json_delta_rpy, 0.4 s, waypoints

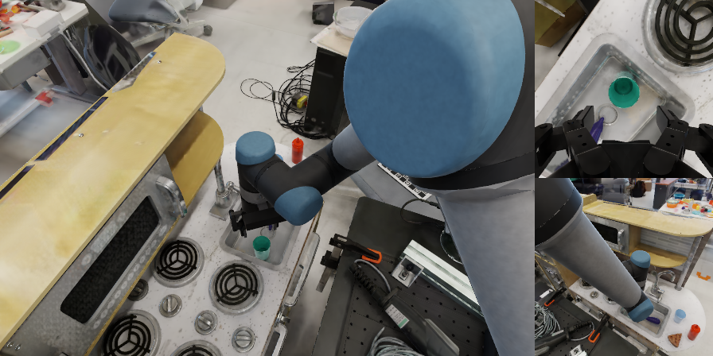R 560 -128 59, -3 5 -100, 75 67 0, 70. Camera 367 231 803, 26 -55 -79, -90 -43 0

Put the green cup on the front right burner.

{"arm": {"position": {"x": -8.8, "y": 9.4, "z": 3.8}, "rotation": {"roll": 0.5, "pitch": 0.7, "yaw": -11.8}}}
